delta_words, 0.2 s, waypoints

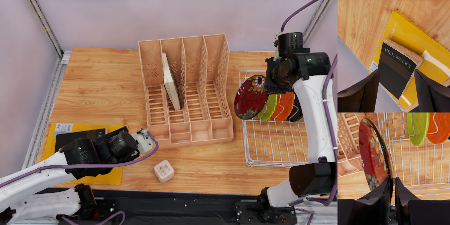R 306 673 488, 5 85 53, 99 3 -15, 6. L -187 775 350, 11 72 68, 39 60 -70, 47. Camera 961, -1 86 52, 100 1 0

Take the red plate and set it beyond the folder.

R left 90 down 6 near 36 ccw 1 tipleft 24 close 6 L right 48 up 31 near 5 tipnear 4 ccw 14 tipright 21 close 1
